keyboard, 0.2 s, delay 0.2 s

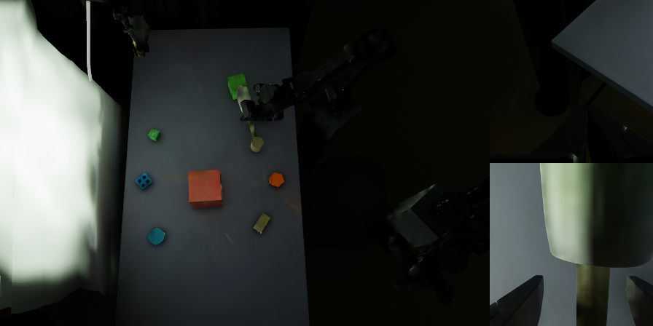R 12 1247 555, -71 70 -9, 65 70 29, 46. L 383 1028 12, -57 65 -50, -65 1 76, 0. Camera 1297, 0 95 30, 100 0 0

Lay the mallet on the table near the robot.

R> x1
